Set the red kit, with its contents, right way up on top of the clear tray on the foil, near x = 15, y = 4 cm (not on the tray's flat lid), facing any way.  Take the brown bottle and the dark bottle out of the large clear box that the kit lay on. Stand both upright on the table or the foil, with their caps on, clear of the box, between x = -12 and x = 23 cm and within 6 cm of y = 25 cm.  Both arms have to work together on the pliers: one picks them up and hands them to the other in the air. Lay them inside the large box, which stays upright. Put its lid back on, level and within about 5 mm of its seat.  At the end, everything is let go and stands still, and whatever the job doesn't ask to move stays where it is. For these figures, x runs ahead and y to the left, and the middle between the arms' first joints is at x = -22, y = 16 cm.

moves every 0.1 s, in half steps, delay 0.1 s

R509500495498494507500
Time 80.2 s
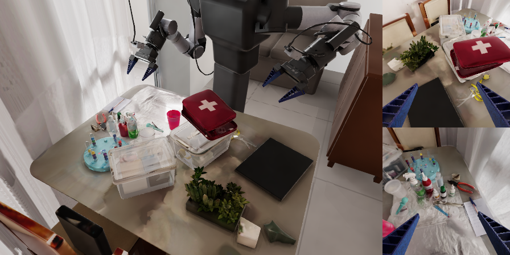C539 R432652535450559436422501562104e503648614 L570622450422558475469499595104e656581524

R516502490498488513500
R539506482495476524500e524492583
R553504474492466538500e529482617
R567514472492460544500
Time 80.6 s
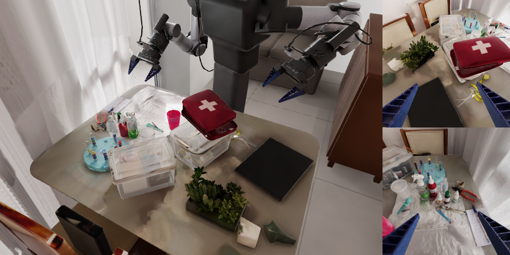C539 R437651532450548428415490552104e507647623 L570622450422558475469499595104e656581524

R573514466491458545500
R573518469492458544500
R573518469493458545500e467458576
R571518467492458547500
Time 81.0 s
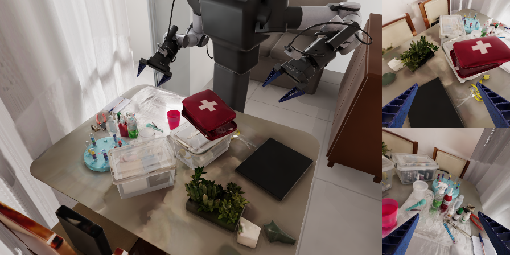C539 R451652524462526411411462526104e510640643 L570622450422558475469499595104e656581524

R574518467492456547500
R571516467492456547500
R570514466492456547500
R570516466492456549500
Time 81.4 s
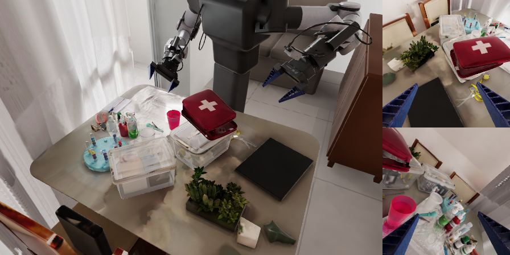C539 R466653517486509401426433504104e494633650 L570622450422558475469499595104e656581524

R570514466491456548500
R567514466491456548500
R567514466492456549500
R567514466492456549500
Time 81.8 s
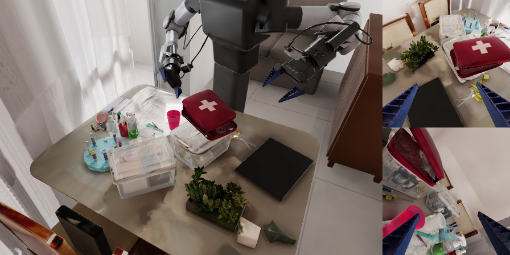C539 R481655510517502401456411491104e477628642 L570622450422558475469499595104e656581524

R567512466489456549500
R561512469491460548500
R559510471492462544500
R544506480495472530500
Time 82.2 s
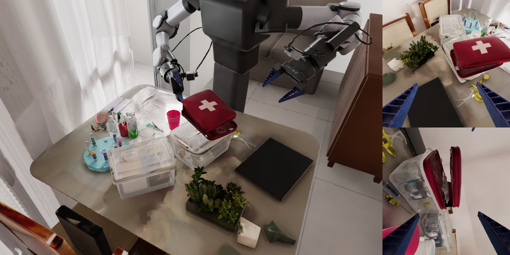C539 R495657503545506411493401489104e465625629 L570622450422558475469499595104e656581524

R526504486495484518500
R511504495497492508500
R503502497
hold
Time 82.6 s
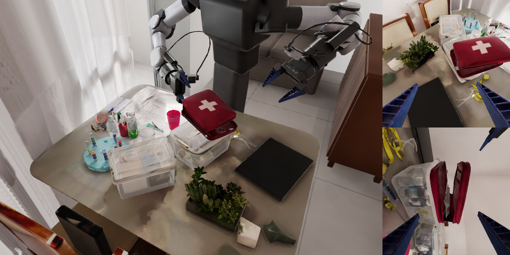C539 R500658500553510416506400492104e461623622 L570622450422558475469499595104e656581524

hold
hold
R506502494
R512502489
R520504475
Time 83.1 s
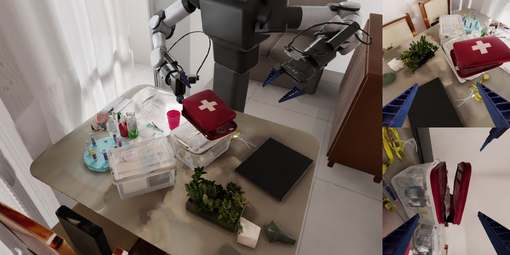C539 R501658500554510416506400492104e461623621 L570622450422558475469499595104e656581524

R529506464
R530506460
R526506458
R518506469
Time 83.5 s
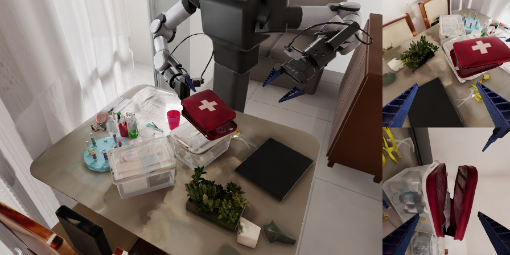C539 R506659492554510416506400492104e463626615 L570622450422558475469499595104e656581524

R512504480
R503506492501500501460
R501502496501500501460
R499502499500502500460
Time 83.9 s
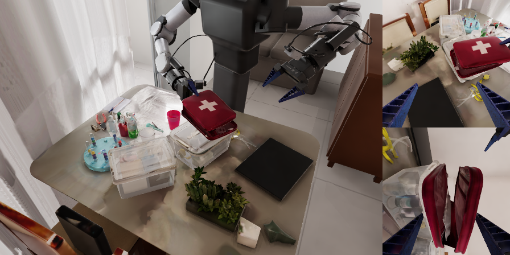C539 R509659489554510416506400492080e464627611 L570622450422558475469499595104e656581524

R499502501500500500460
R500500500500500500460
R499498499500500500460
R500500500500500500460
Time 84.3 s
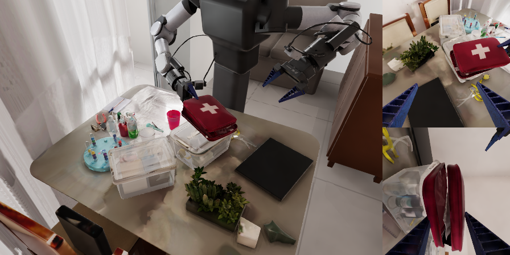C539 R509660489554510416506401492059e464627611 L570622450422558475469499595104e656581524

R500500500500500500460
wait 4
R500488500
R500474500
R491454511500502500490
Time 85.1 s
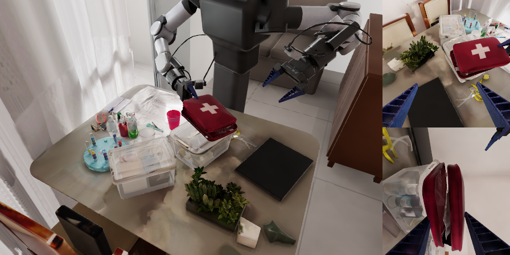C539 R508658489553511416506401491058e463627612 L570622450422558475469499595104e656582524

R485442522500504500490
R458460554499510499460 Le499516499
R440482582499514499460 Le499520499
R430502595501516499460
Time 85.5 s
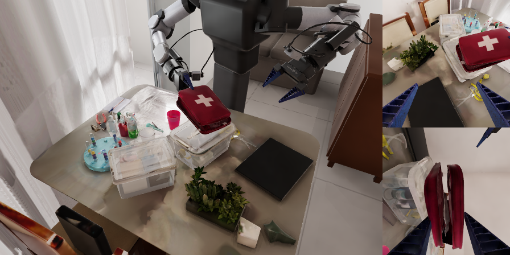C539 R501651497548511413506401491055e460621622 L570622450422558475469499595104e656583524

R433496595499516499490
R432498593499516499490
R429500593499516499490
R429498593500516500490 L489506503503498494500
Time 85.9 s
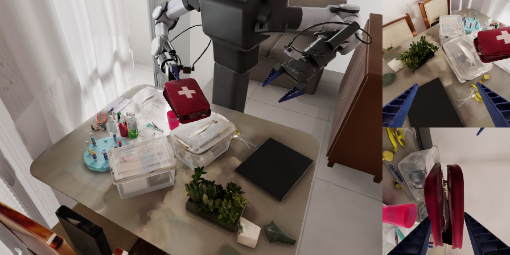C539 R486652517538512408505401489055e465616643 L570622450422558475469499595104e656582523

R429500593500518500490 L476512504506494489500
R429500593500518500490e551474567 L452526510512492480490
R427504595500516500490e553478560 L433536514516488471490e478408416
R429522588500516500490 L422542520518488466486
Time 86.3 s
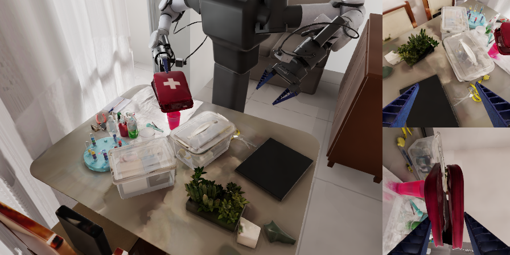C539 R472653536526512404504401489055e473610658 L563626450431568474461495592098e653574515

R435538577500514500490 L419542522518488466490
R452562557500510500490 L419544522519488465487
R465576539 L418542518519488465491
R478584524e523566469 L418538513518488466487
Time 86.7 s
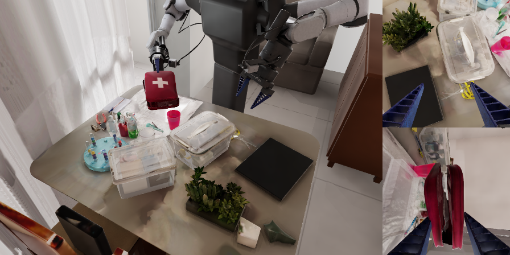C539 R460663551519512403503401488055e479611661 L546635454453586480449493586081e637558489

R481584515e523570461 L421536510518486466490
R483566511 L418536510519486468486
R487550507 L416536508519484468491
R496534499504500499514 L419534506516484468488
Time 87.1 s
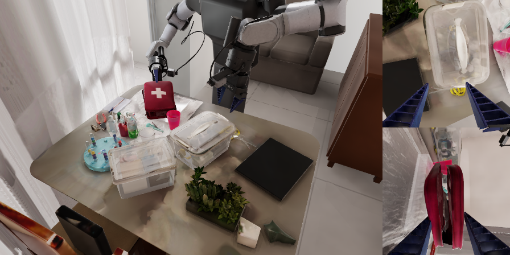C539 R457678554519512402503401489055e482622655 L530644458479597490439494579064e606559466

R499532496511502500511 L422532506516484471491
R503532494525500506524e500482520 L443524502512486478492
R506516486534498506517e487460529 L465514498506490486500
R502502484527500508518 L485506495503496494500
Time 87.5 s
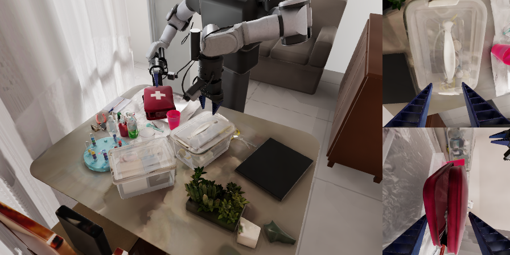C539 R457685553518526405505403475076e481622654 L517650460498600500431499572052e579563461

R507500485518500505510 L496500496
R510504493511498500505
R506498497
hold
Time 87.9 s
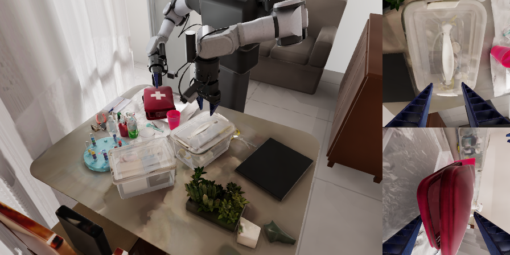C539 R457686551517537409507407463089e478616657 L515651460499600501430499572051e576564461

hold
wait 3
R498498510 L499510499
R497496520 L494518497
R494492537 L490540496
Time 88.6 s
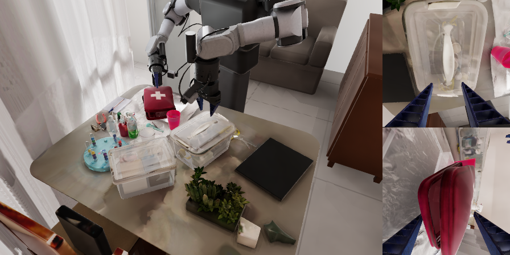C539 R457685552517538409507407463089e478615658 L515652459499600501430499572051e575565461

R489490549 L487558493500498500500
R484472541 L493566496
R481452527 L496564496
R480420505 L499546499
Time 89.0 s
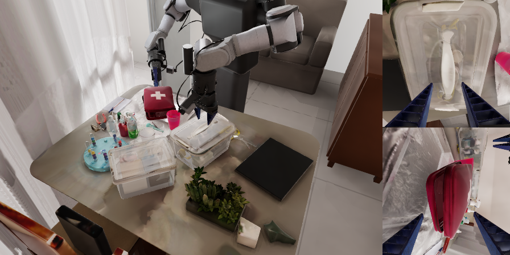C539 R455681560517538409507408463089e478609662 L513663458499600501430499571051e572569461

R480402494 L500532500
R480408488 L499518501
R486422491 L501514501
R490448496 L500510500
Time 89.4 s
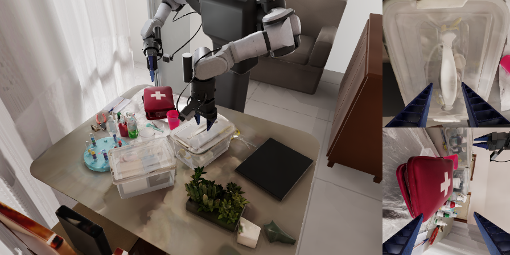C539 R451663559517538409507407463089e475596665 L513669458499600501429499571051e571572461

R493468496 L500510503
R496486499 L499506501500500500460
R499494499 L499504501500500500460
L500502500500500500464
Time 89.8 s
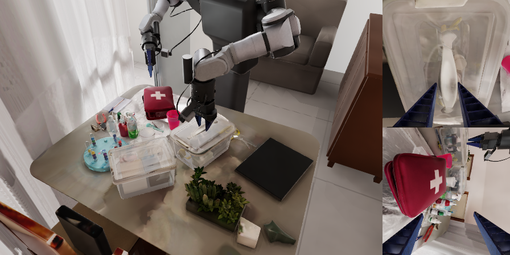C539 R450657559517538409508407463089e474591666 L513670458499600501430499571034e570573461

L500502503500500500470
L500502503500500500470
L500502500500500500470
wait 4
L500488503
L500476503
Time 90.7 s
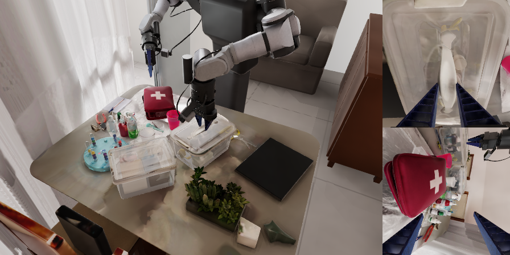C539 R450657559517538409507407463089e474591666 L513670458499600501429499571031e571572461

L506448497
L510428493
L547450483
L587480475
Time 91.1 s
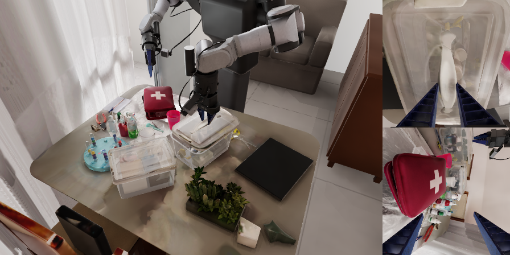C539 R450657559517538409507407463089e474591666 L516661457500600501429499571031e576568461

L612500470
L612506472
L614506471
L614506471
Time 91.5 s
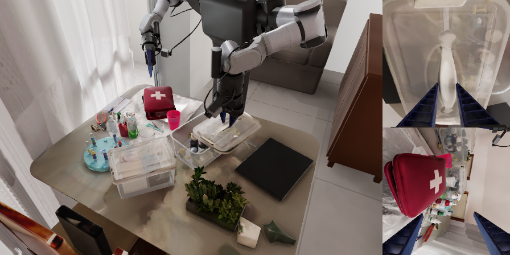C539 R450657559517538409507407463089e474591666 L538660450499600501430499571031e595564461

L614506471
L614506471
L615508470
L614508471
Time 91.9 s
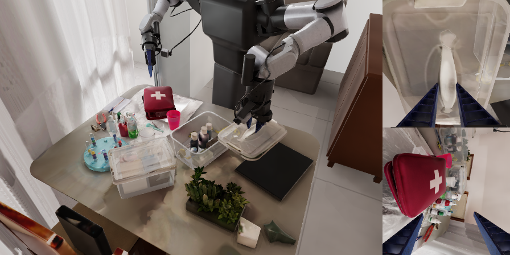C539 R450657559517538409507407463089e474591666 L562662444499600500430499571031e613562467

L607526472
L601544472
L570578483
L540602489
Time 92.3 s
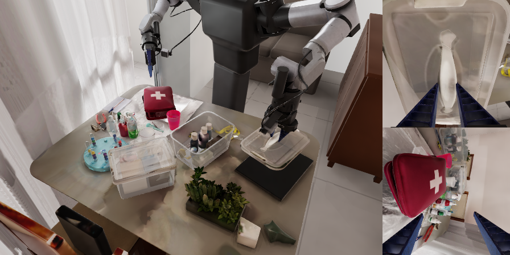C539 R450657559517538409507407463089e474591666 L583669438499600500430499571031e621561471

L517602500
L511592500
L503564500
L504538499
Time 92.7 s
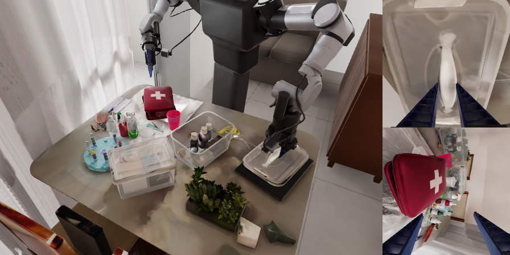C539 R450657559517538409507407463089e474591666 L586689438499600501430499571031e615567466

L501520496
L500512500
L499508499
L499506499
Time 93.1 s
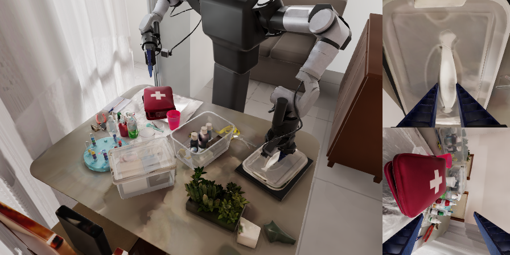C539 R450657559517538409507407463089e474591666 L587694438499600501430499571031e612570464

L500502497500500500518
L500502500500500500518
L500502500500500500515
hold
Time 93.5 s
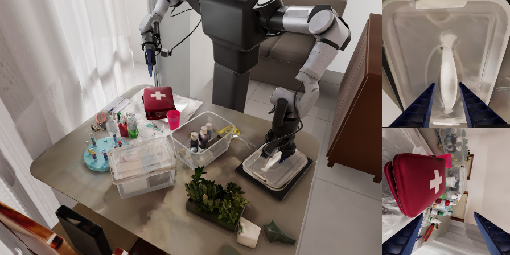C539 R450657559517538409507407463089e474591666 L586694437499600500429499571046e612571464

hold
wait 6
L497488503
L496476504
L486444503
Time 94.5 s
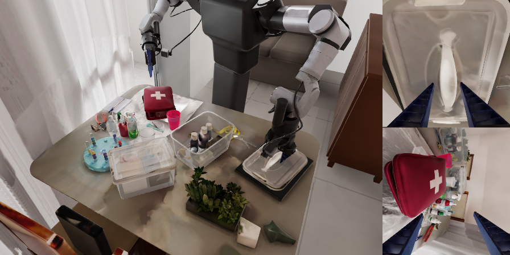C539 R450657559517538409507407463089e474591666 L587693438500600501429499571048e613569465

L477418502
L466398505499500501496
L462390509
L433408517
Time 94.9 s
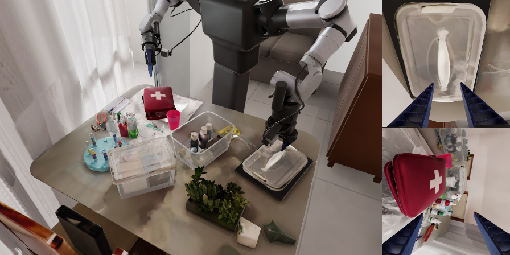C539 R450657559517538409507407463089e474591666 L584676440501600502429500570046e618563468

L410428528
L393462539
L386488540499504504500
L387500544
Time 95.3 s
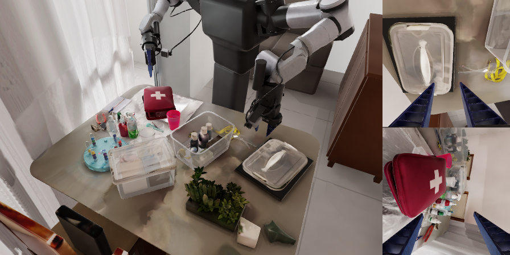C539 R450657559517538409507407463089e474591666 L566665446500600501428500570045e614561468

L387500542
L387500542
L389500540
L389500540
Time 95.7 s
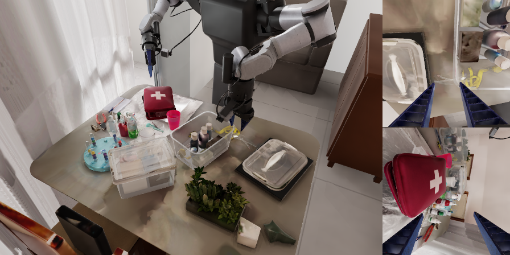C539 R450657559517538409507407463089e474591666 L543666456500600501429499570045e598564462

L389500540499504501500
L399500536
L410498531
L437496519
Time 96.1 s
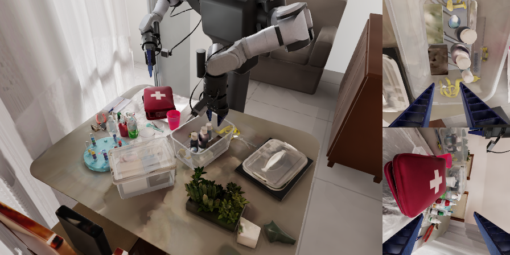C539 R450657559517538409507407463089e474591666 L522668464500600501430499572045e579567460

L459496512
L480496502
L490494501
L496494499
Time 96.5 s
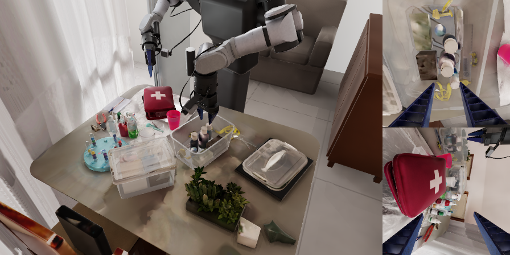C539 R450657559517538409507407463089e474591666 L516668467500600501430499572045e572569461

L497494500
L497494500
L496494499
L497496500
hold
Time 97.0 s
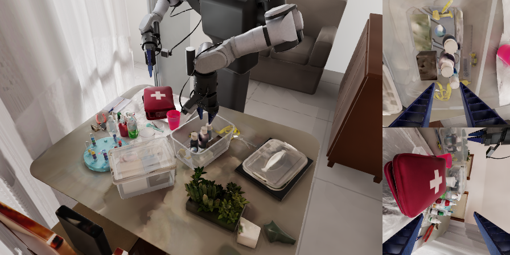C539 R450657559517538409507407463089e474591666 L515667467500600501430499572045e572568461

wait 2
L499512499
L497524497
L500548497
L503564497
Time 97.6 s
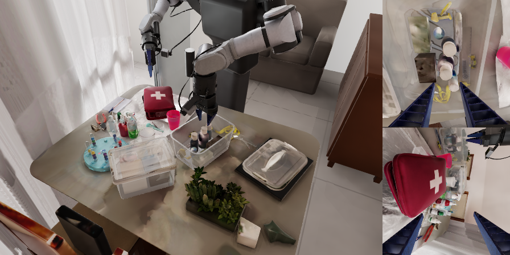C539 R450657559517538409507407463089e474591666 L514670466498600500430499572045e571570461

L506556500
L504538499
L503520500500500497460
L503510500500500497460
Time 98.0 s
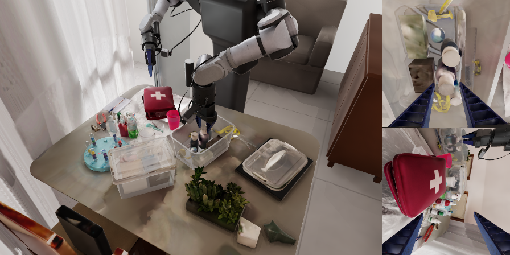C539 R450657559517538409507407463089e474591666 L514679466499600501430499571038e568574461

L503504500500500500471
L503504500500500500475
L504504501500500500475
L506504500500500497475
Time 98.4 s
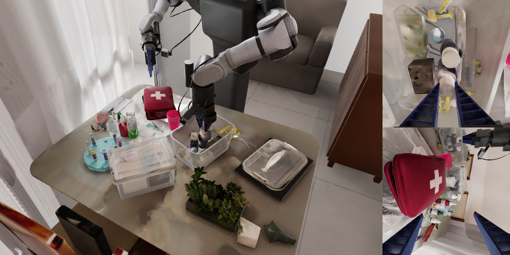C539 R450657559517538409507407463089e474591666 L514679466499600501430499571026e568575461

L506504500
L503504500
L503504500
L503504500
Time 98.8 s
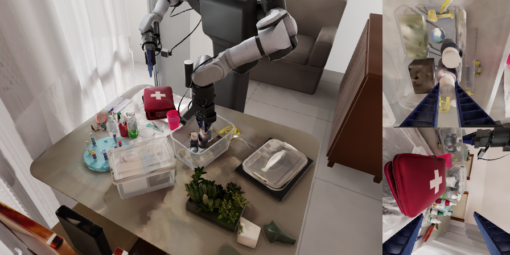C539 R450657559517538409507407463089e474591666 L514679466500600501430499571026e568575461

L504502501
L504502501
L503504500
L503504500
L504502501
L504502501
L503504500
L503504500
L504502501
L504490501
L503478500
L500442500
L496414499
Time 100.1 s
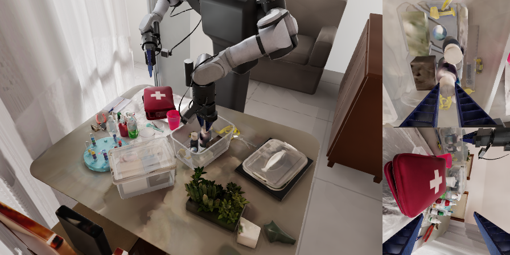C539 R450657559517538409507407463089e474591666 L515676466502600501430501571026e569573461

L490392498
L492382500
L491382514
L494390528
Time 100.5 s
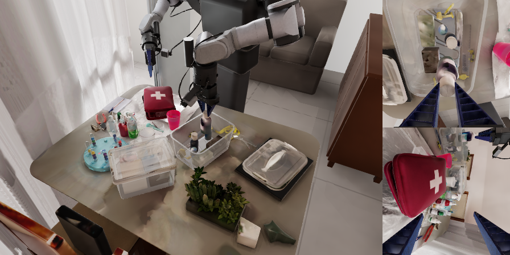C539 R450657559517538409507407463089e474591666 L516655466502600501429501571026e573563462

L500432566
L504472599
L512494619
L509496619
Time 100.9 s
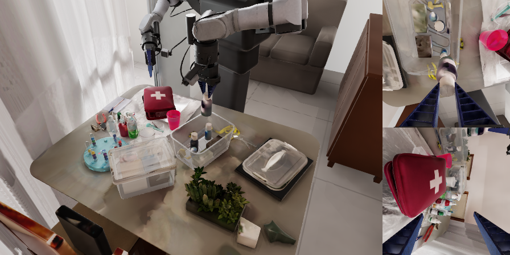C539 R450657559517538409507407463089e474591666 L517644481501600501428500570026e574556464

L509502619
L510504618
L510540594
L506572572
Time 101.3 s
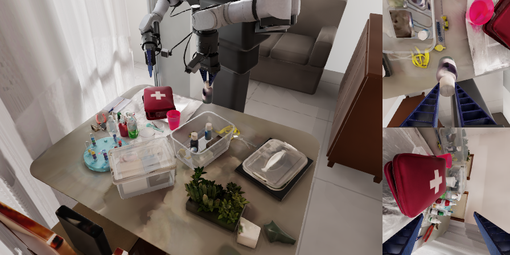C539 R450657559517538409507407463089e474591666 L518646505500600501429500570026e566554467

L509602538
L507612513
L508606500
L506594500
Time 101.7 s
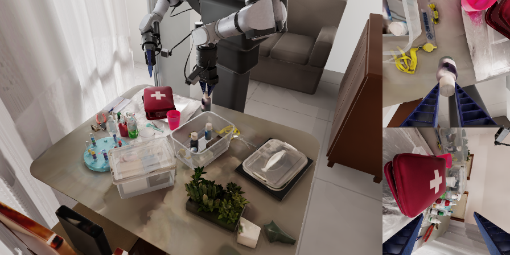C539 R450657559517538409507407463089e474591666 L519667512500600500430500572026e555562469

L503564500
L501540501
L497522500
L500512500e506522494
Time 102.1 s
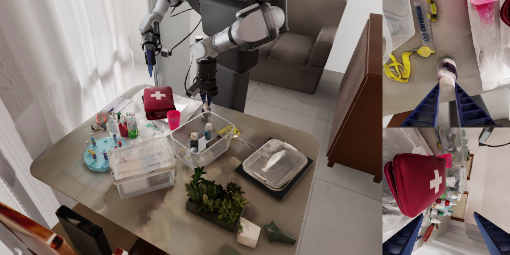C539 R450657559517538409507407463089e474591666 L519679512500600500430500572026e551571469

L499508501e507520493
L497506503
L499506501501500501517
L500504500501500501517
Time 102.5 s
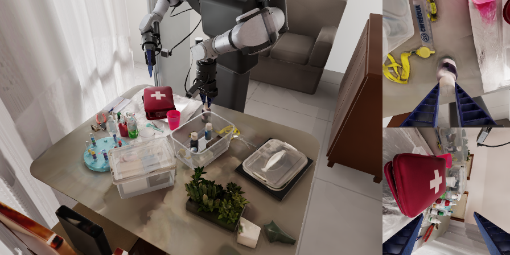C539 R450657559517538409507407463089e474591666 L519680512500600500430500572027e552573468

L503504500500500500513
hold
hold
hold
